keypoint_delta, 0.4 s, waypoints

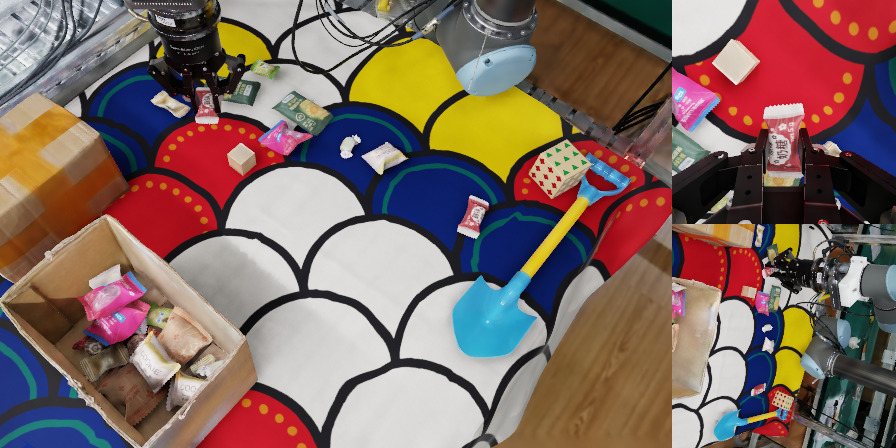R -169 669 585, 1 100 0, -100 1 -7, 28. Camera 744, 4 87 49, 100 -4 0

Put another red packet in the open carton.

R500454497504499500495499499
